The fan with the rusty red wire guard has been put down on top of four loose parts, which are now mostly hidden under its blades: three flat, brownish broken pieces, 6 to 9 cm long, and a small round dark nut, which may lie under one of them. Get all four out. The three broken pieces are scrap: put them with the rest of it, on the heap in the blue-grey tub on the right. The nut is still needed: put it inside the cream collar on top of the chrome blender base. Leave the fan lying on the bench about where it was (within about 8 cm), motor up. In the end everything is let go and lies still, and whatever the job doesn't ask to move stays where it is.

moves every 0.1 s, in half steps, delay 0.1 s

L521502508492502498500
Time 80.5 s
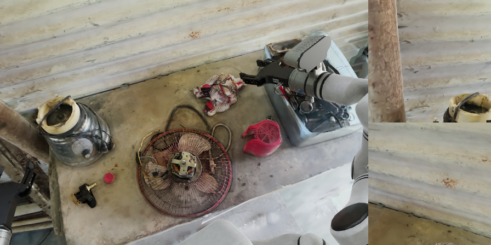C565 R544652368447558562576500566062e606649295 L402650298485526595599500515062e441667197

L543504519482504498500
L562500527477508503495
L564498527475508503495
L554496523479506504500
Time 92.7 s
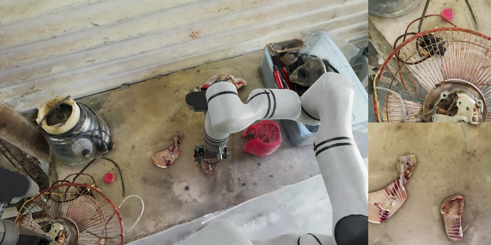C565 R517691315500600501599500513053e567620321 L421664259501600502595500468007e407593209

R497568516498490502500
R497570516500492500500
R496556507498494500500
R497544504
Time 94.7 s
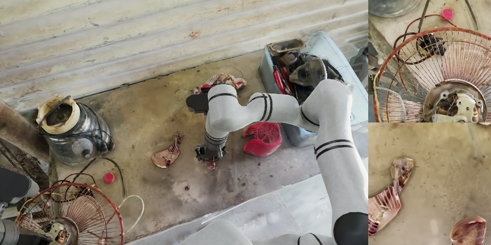C565 R520694319499600499600501509033e571621321 L421664259501600502595500468007e407593209

R555402511500534498490
R554400513500534498490
R553400513502532500490
R552402515502532500490e547412489
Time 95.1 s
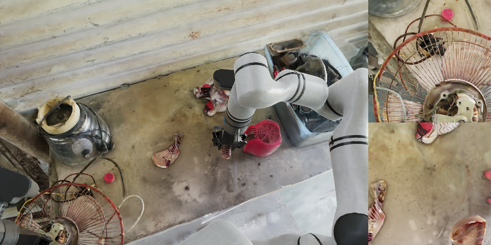C565 R531673321500600499599500484033e578611321 L421664259501600502595500468007e407593209

R531442508500518500490e531436490
R507480507502506500490
hold
hold
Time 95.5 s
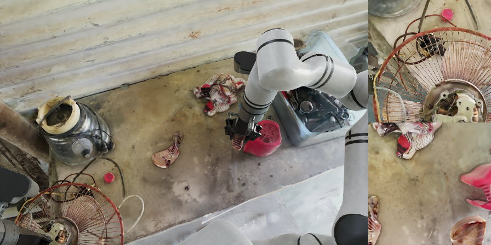C565 R535666322500600500597500476033e583602320 L421664259501600502595500468007e407593209

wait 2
R509502504498506500490e511498498
R536508515494522501490e541492488
R573516531489544502490e579482473
R611522545488562500490e603470455
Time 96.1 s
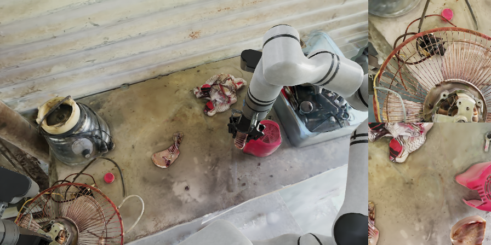C565 R541668325498600495592500461033e591600316 L421664259501600502595500468007e407593209

R640520555492574498490e609456436
R660512559498580498490e601446423
R672502555505578495490e583438415
R668494546510570492490e557438420
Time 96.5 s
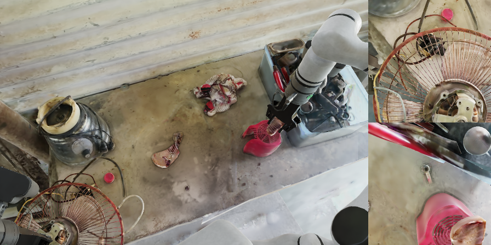C565 R571671336496600494559498419033e608592304 L421664259501600502595500468007e407593209

R642486533510554490490e533448435
R594486517507532493490e516466460
R538492506503512496490e506484483
R508498500
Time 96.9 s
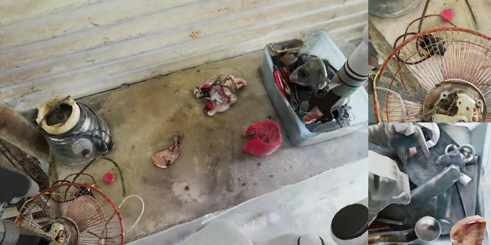C565 R592670341500600500536500407033e615584295 L421664259501600502595500468007e407593209

hold
hold
hold
R504504501
R507508504
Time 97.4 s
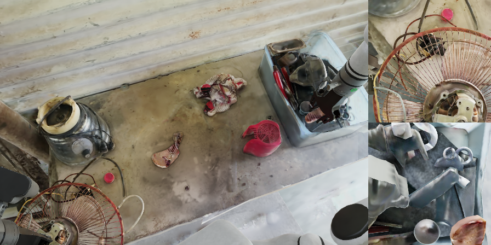C565 R592669341500600500536500407033e615584294 L421664259501600502595500468007e407593209

R509510504
R511510504
R511510504
R509510504
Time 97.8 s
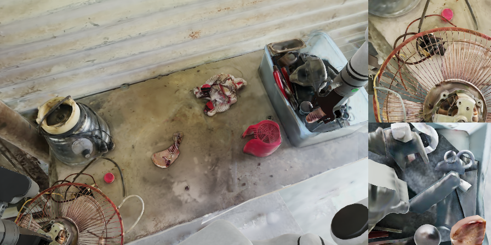C565 R593671342500600500536500407033e615584294 L421664259501600502595500468007e407593209

R510510502
R512510502
R511510504
R511510504
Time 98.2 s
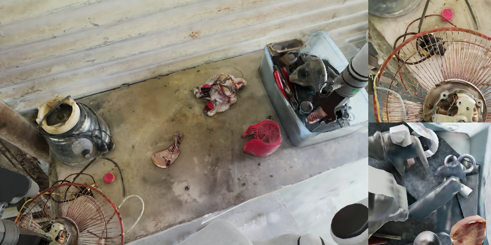C565 R595673342500600500536500407033e615585295 L421664259501600502595500468007e407593209

R511512504
R510512502
R508512502
R509512504
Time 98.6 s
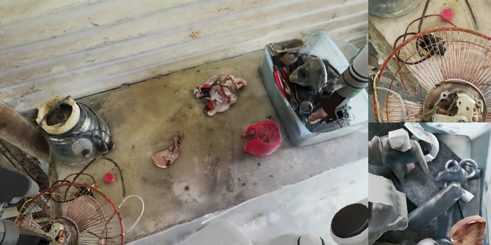C565 R597675343500600500536500407033e616586295 L421664259501600502595500468007e407593209

R509512504
R508512502
R506514501
R506514501
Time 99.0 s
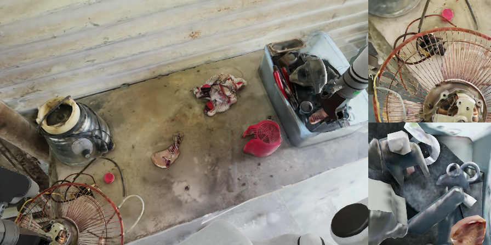C565 R598677344500600500536500407033e616588295 L421664259501600502595500468007e407593209

R504514501
R504514501
R502514498
R500514498
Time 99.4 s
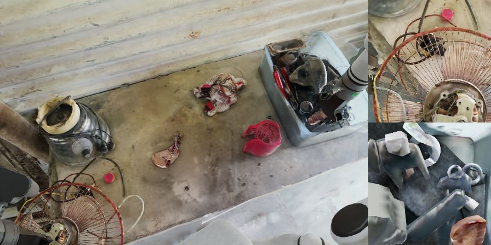C565 R598680344500600500536500407033e617589295 L421664259501600502595500468007e407593209

R500516498
R500512498
R502510498
R502510498
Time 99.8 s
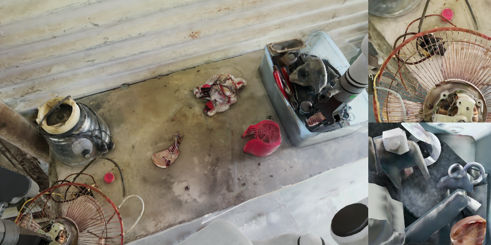C565 R598682344500600500536500407033e617590296 L421664259501600502595500468007e407593209

R500512498
R500512498
R500512498
R500500500
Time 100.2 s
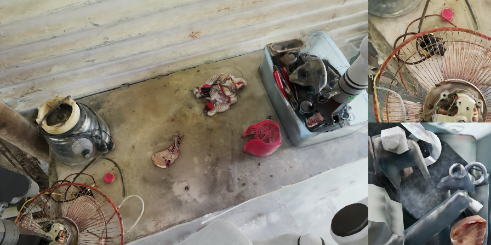C565 R598683344500600500536500407033e617590296 L421664259501600502595500468007e407593209

hold
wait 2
R500502500500500500514
R500502500500500500508
R500502500500500500506
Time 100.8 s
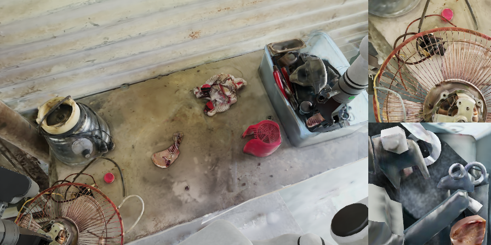C565 R599683343500600499536499407039e617590296 L421664259501600502595500468007e407593209

R497502504
R497502504
hold
R494470501
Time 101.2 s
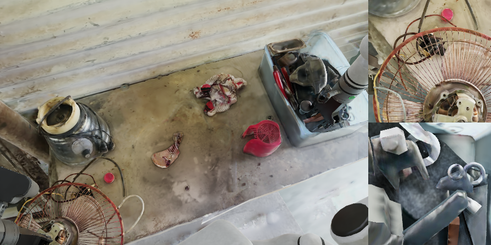C565 R598683344500600500536499407039e616589296 L421664259501600502595500468007e407593209

R488438498
R458422494502500500512
R431424486502500500512
R414426481502496500518
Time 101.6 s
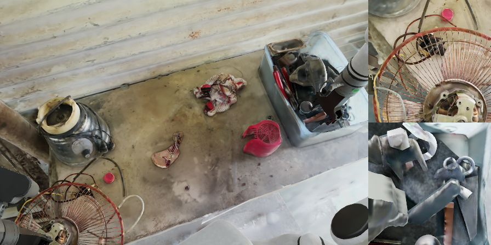C565 R591669341500600499534499406050e614585296 L421664259501600502595500468007e407593209

R413430478502496500512
R445460489502496500507
R482486498
hold
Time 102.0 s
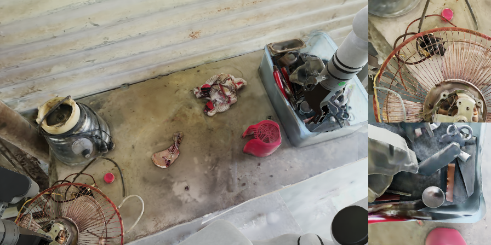C565 R580660339500600500536500407062e611582297 L421664259501600502595500468007e407593209

hold
hold
R493504503500500502500e497504505
R472512507497498505500e493512517
R440520514496498511500e481522533
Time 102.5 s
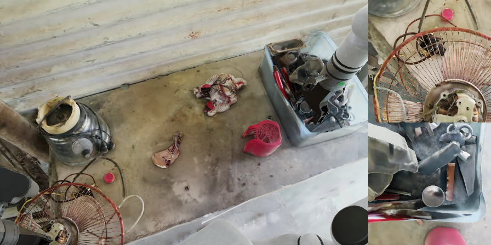C565 R578662339499600499536500407062e609584300 L421664259501600502595500468007e407593209

R406528520495496515500e468532547
R378536520493494517500e449538559
R354540513490490518500e430540563
R336540504491486516500e412540564
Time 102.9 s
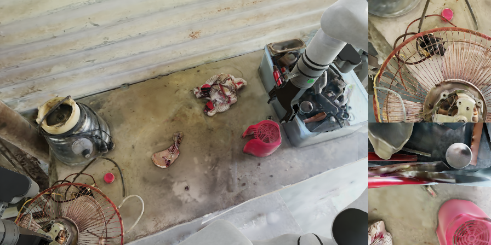C565 R556669343488599494539499408062e599590310 L421664259501600502595500468007e407593209

R325542487492486511500e390536557
R322542474493482505500e370530547
R326542461496480499500e357524532
R335540450499480494500e351518513
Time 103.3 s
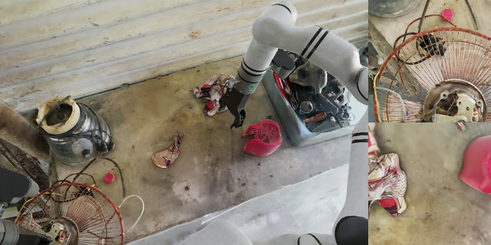C565 R521678340486598488547496412062e575596318 L421664259501600502595500468007e407593209

R350540443504478493500e351512492
R367538441508480489500e362508476
R388534441512480490500e375506464
R408528449514482491500e394504458
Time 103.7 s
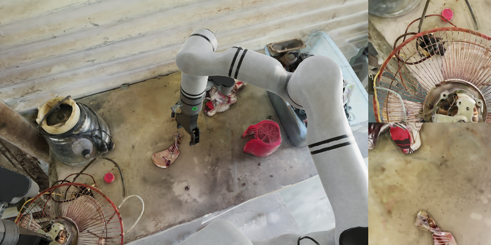C565 R495686329495600492558497419062e548598316 L421664259501600502595500468007e407593209

R433524460514486491500e415504458
R451518470511488494500e438504465
R469510480507492497500e466504479
R487504493e486502491
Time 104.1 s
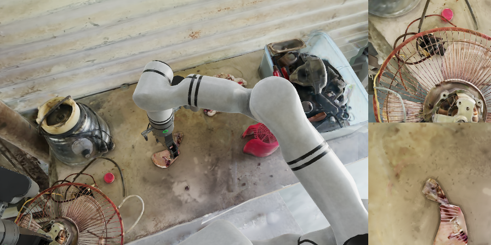C565 R484689323500600500564500424062e535599310 L421664259501600502595500468007e407593209

hold
hold
hold
hold
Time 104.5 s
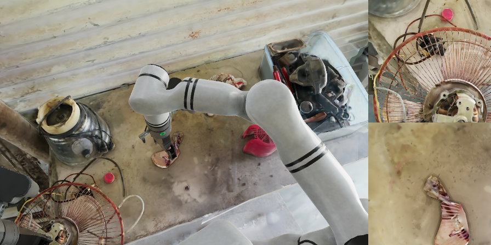C565 R484689323500600500564500424062e534600310 L421664259501600502595500468007e407593209

R507526507
R517552518
R526568522
R522568521
R514542511
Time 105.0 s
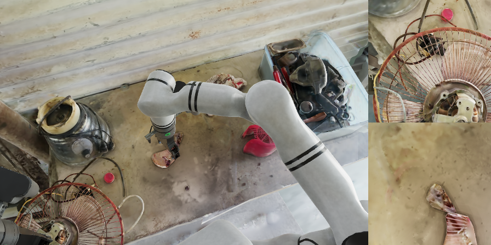C565 R487701327499600500565500424062e535604311 L421664259501600502595500468007e407593209

R509532506
R505536507
R507540504
R504534501e500534500
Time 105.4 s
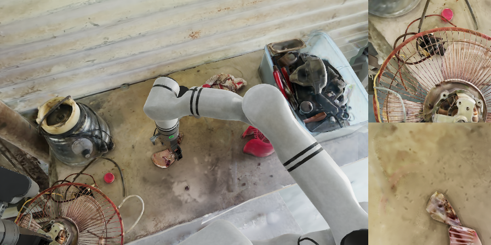C565 R488708328500600500565500424062e536609312 L421664259501600502595500468007e407593209

R502526500e500530500
R506522499
R502510498498500500460
R500504500500500500460
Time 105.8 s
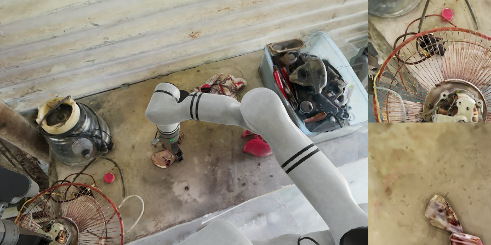C565 R488712328500600500565500424049e536613312 L421664259501600502595500468007e407593209

R500500500500500500460
R500500500500500500460
R502500500500500500460
R504482501
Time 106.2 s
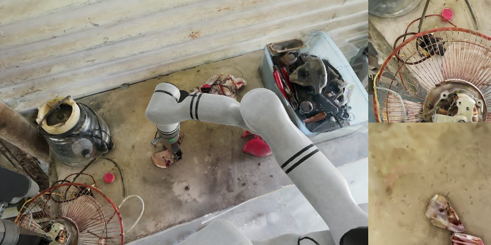C565 R488712328500600500565500424049e537612312 L421664259501600502595500468007e407593209

R504462501
R517434506
R533416507
R560412516
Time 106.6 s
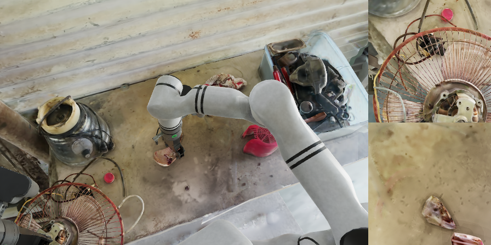C565 R492700328500600499565499424049e542605315 L421664259501600502595500468007e407593209

R576414517
R588418520
R588418520
R588420520
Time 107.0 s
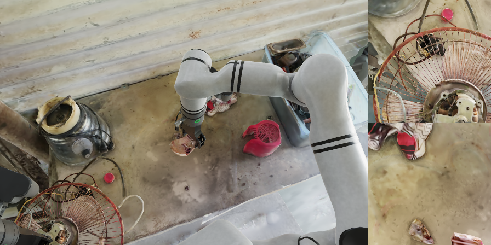C565 R509684331500600500565500424049e558593318 L421664259501600502595500468007e407593209

R586420519
R586422517
R584422517
R551454510
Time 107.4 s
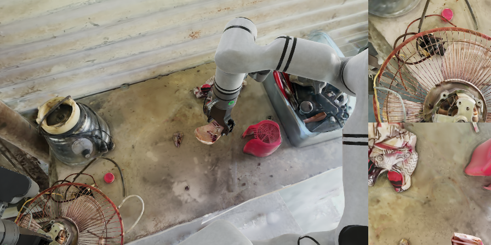C565 R526668334500600500566500425049e572585316 L421664259501600502595500468007e407593209

R515486505
hold
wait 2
R508502502e506502499
R528506514497504504490e525506499
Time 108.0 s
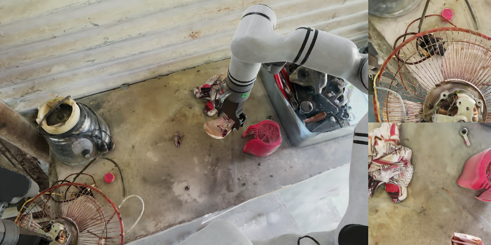C565 R528666334500600500565500424049e578583315 L421664259501600502595500468007e407593209

R559512530495508505490e548510495
R591516543493514505490e567512489
R619518548494518507490e581510482
R643518547497518505490e590506469
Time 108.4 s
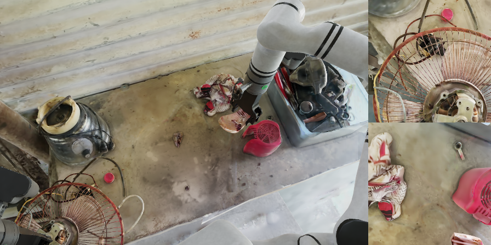C565 R545669342495600496561500421049e589585312 L421664259501600502595500468007e407593209

R667514542500520502490e588500459
R676510529502520498490e581494451
R680504516503520495490e568488444
R671496504504516493490e554484446
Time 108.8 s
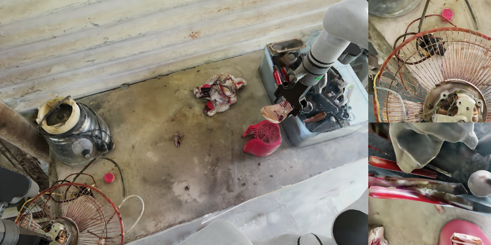C565 R579671348495600497553500415049e605584304 L422664259501600502595500468007e407593209

R648490495506512491490e540482451
R612490490504510491490e526482460
R569492491501508494490e513488478
R527496497e504496491
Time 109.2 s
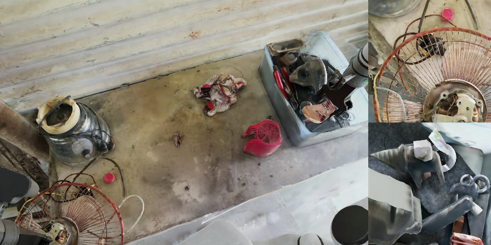C565 R602670347500600500548500412049e612582296 L422664259501600502595500468007e407593209

R506498499
hold
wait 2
R502506500
R504512501
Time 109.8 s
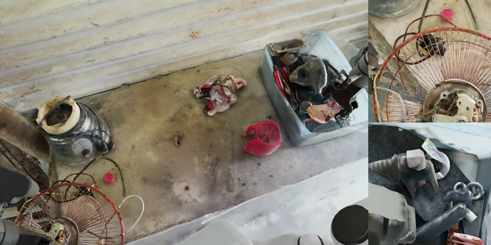C565 R603670347500600500547500412049e612581296 L422664259501600502595500468007e407593209

R504512499
R504514499
R505516497
R505514497
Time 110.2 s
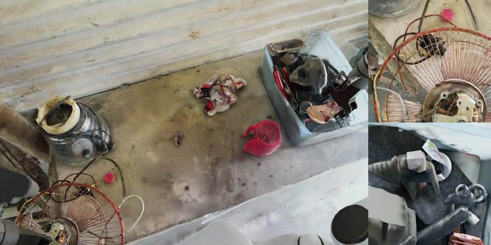C565 R604672347500600501547501412049e612582296 L422664259501600502595500468007e407593209

R505514497
R504516499
R505514497
R505514497
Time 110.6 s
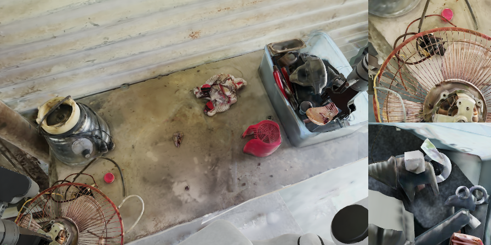C565 R604675347500600500547501412049e613583296 L422664259501600502595500468007e407593209

R505516497
R503514496
R502512498
R504512499
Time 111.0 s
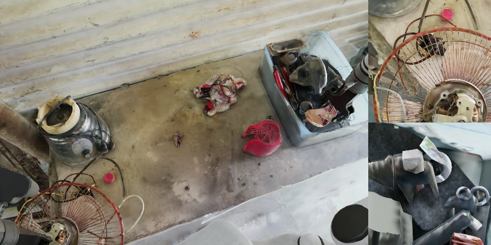C565 R605677347499600500547501412049e613584296 L422664259501600502595500468007e407593209

R504512499
R503512496
R503512496
R502512498
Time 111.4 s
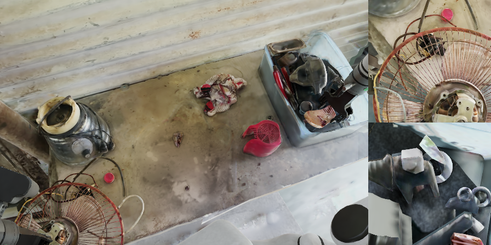C565 R605679347499600500547500412049e613584296 L422664259501600502595500468007e407593209

R500500500
R500500500
hold
hold
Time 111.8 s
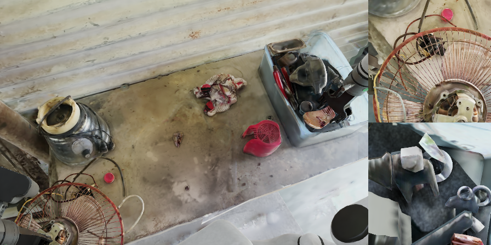C565 R604679347499600500547500412049e613584297 L422664259501600502595500468007e407593209

R502502500500500500514
R502502500500500500508
R502500500500500500506
hold
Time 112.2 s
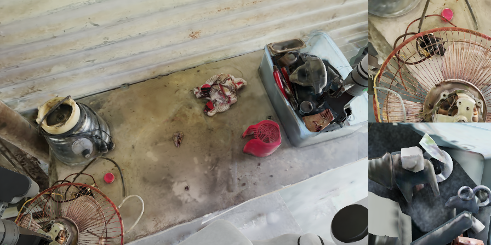C565 R604679347499600500547500412057e613584297 L422664259501600502595500468007e407593209

hold
hold
R495468497
R489436496
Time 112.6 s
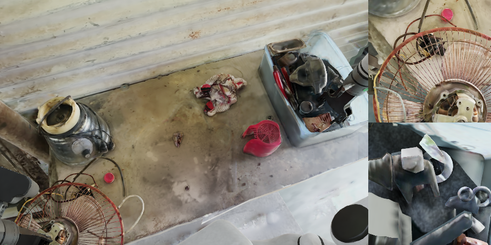C565 R605677346500600499547499412057e613583296 L422664259501600502595500468007e407593209

R456420495502500500495
R429422486502500500495
R414428481502496500493
R412430480502496500495
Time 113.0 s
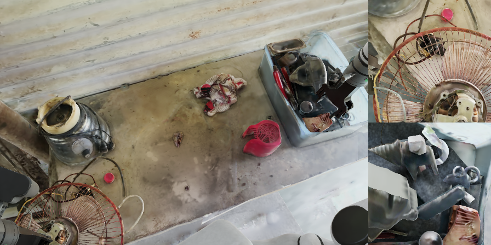C565 R593662343500600499545500411051e610578295 L422664259501600502595500468007e407593209

R447458489
R484486499
hold
hold
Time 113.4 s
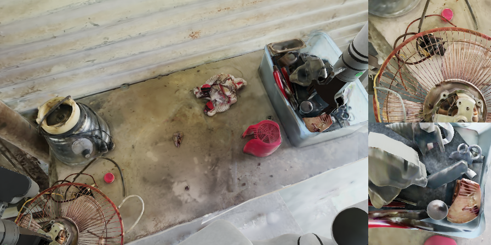C565 R586657342499600500547501412048e608577296 L422664259501600502595500468007e407593209

hold
R494502501500498502500e497502504
R474510509499494504500e493510517
R445522521498490508500e483522535
R416534530498484510500e469530551
R392542531496478511500e455536560
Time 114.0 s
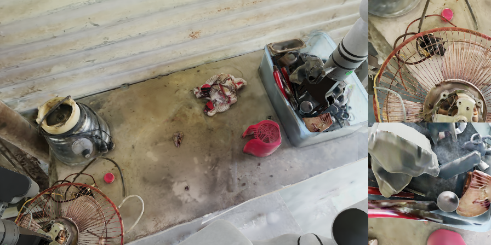C565 R577661346496600499552501415048e604580301 L422664259501600502595500468007e407593209

R368546526496474511500e438540567
R349550521496470509500e419542565
R335552510496466507500e402540562
R327552496499464504500e387538553
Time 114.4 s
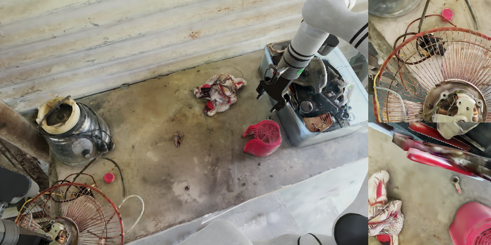C565 R549671350490599495568503427048e589588313 L422664259501600502595500468007e407593209

R329550480500462502500e376534538
R333550466502460498500e369530523
R343546458505460495500e366528506
R359542449506462493500e371524490
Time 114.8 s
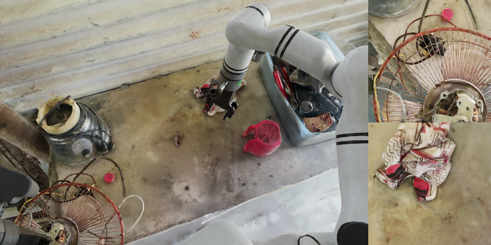C565 R516681345493600494585503448048e565594318 L422664259501600502595500468007e407593209

R380540447507466493500e384520479
R398536449509470494500e402516472
R421530456509474494500e418514471
R444522466507480495500e440512474
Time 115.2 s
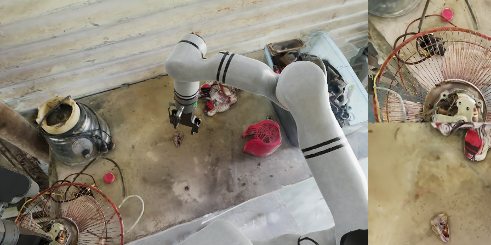C565 R495688336499600500595501467048e545598315 L422664259501600502595500468007e407593209

R467512481505490497500e463508482
R487504493e483504493
hold
hold
